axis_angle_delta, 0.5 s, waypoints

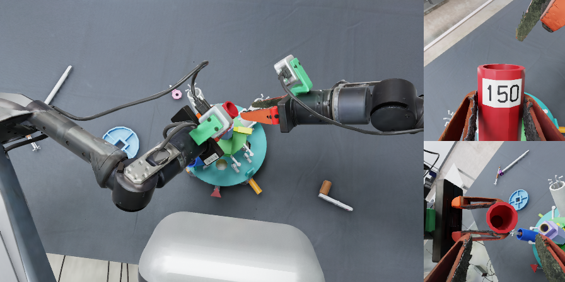R 400 -30 367, 5 88 -48, 62 -40 -68, 51. L 395 32 328, 70 -52 -49, -68 -69 -24, 34. Camera 159 23 1027, 26 3 -96, 10 -99 0

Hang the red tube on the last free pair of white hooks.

right position: -0.1 0.3 -0.1; rotation: -0.18 -0.10 0.98 0.5; gripper: 5.2
left position: 0.0 -0.8 0.7; rotation: 0.08 -0.77 -0.64 1.8; gripper: 2.0
